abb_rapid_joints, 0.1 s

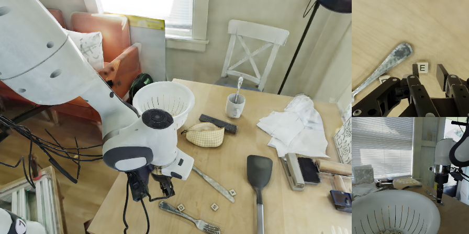R joints 7 16 -12 -147 11 162 -7, 438 -52 44, -1 1 -100, 13 99 1, 30. Camera 328 -348 688, 35 63 -70, 87 -50 -2
MoveAbsJ [7.1,16.3,-12.3,-146.9,11.0,161.6,-6.8], vmax, fine, tool0;
g_MoveTo 30.3;

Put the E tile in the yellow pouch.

MoveAbsJ [6.2,20.4,-11.1,-145.1,12.0,164.1,-8.0], vmax, fine, tool0;
